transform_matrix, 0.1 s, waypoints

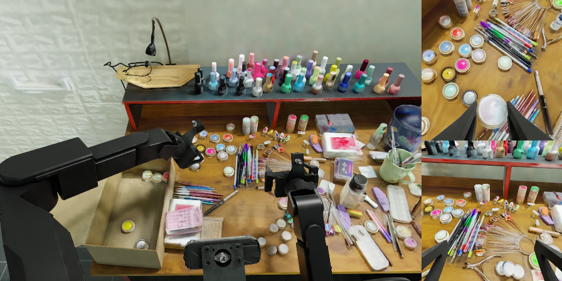R 446 -227 158, 95 1 -32, 1 -100 1, 99. L 536 25 133, 30 -57 -76, -88 -47 0, 33. Camera -42 19 855, 66 -4 -75, -9 -100 -2
right matrix: 0.319 0.011 0.948 0.446 0.018 -1.000 0.006 -0.227 0.948 0.015 -0.319 0.158; gripper: 0.099
left matrix: 0.357 -0.884 0.301 0.536 -0.675 -0.467 -0.572 0.025 0.646 0.001 -0.763 0.133; gripper: 0.033

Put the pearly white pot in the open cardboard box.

right matrix: 0.319 0.012 0.948 0.446 0.018 -1.000 0.006 -0.227 0.948 0.015 -0.319 0.158
left matrix: 0.352 -0.887 0.298 0.535 -0.674 -0.461 -0.577 0.027 0.649 0.003 -0.760 0.135; gripper: 0.000
